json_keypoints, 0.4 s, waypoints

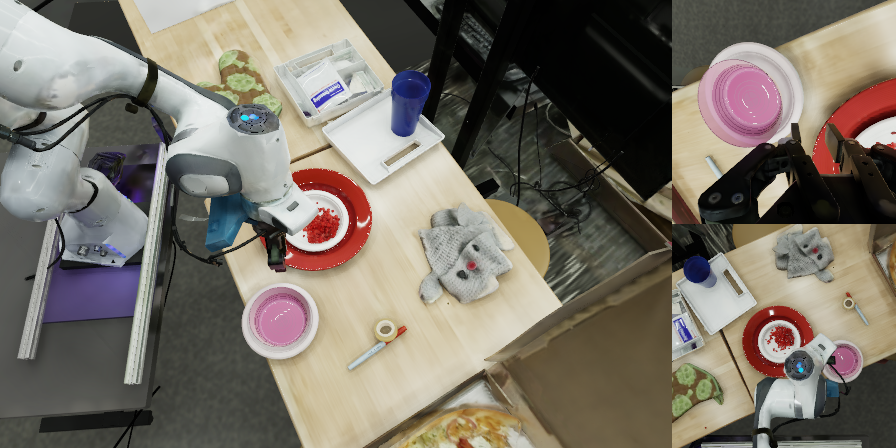R 414 -185 98, -1 -23 -97, -2 97 -23, 32. Camera 504 -529 915, 3 45 -89, 100 -7 -1
{"arm": {"points": [415.0, -158.1, 214.4, 414.1, -210.3, 103.4, 413.1, -160.1, 91.7]}}

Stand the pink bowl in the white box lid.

{"arm": {"points": [403.5, -186.8, 215.0, 404.0, -239.3, 104.0, 403.7, -188.9, 92.2]}}
